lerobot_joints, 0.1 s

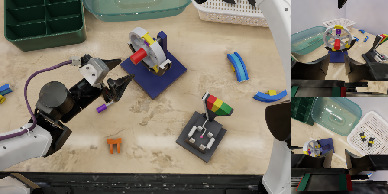R joints 18 119 134 -62 -12 -11, 474 -118 268, 56 40 -73, 56 -83 -3, 48. L joints -30 83 21 62 17 0, 316 64 158, 68 -73 -1, -73 -68 1, 50. Camera -2 -2 848, 33 1 -94, 1 -100 -1
{"right_j1.pos": 18.3, "right_j2.pos": 118.8, "right_j3.pos": 133.7, "right_j4.pos": -62.1, "right_j5.pos": -11.7, "right_j6.pos": -11.0, "right_grip.pos": 56, "left_j1.pos": -29.8, "left_j2.pos": 83.2, "left_j3.pos": 21.3, "left_j4.pos": 62.1, "left_j5.pos": 17.4, "left_j6.pos": 0.0, "left_grip.pos": 58}

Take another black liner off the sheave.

{"right_j1.pos": 22.8, "right_j2.pos": 112.6, "right_j3.pos": 126.1, "right_j4.pos": -60.9, "right_j5.pos": -7.7, "right_j6.pos": -8.9, "right_grip.pos": 56, "left_j1.pos": -29.8, "left_j2.pos": 83.2, "left_j3.pos": 21.3, "left_j4.pos": 62.1, "left_j5.pos": 17.4, "left_j6.pos": 0.0, "left_grip.pos": 59}
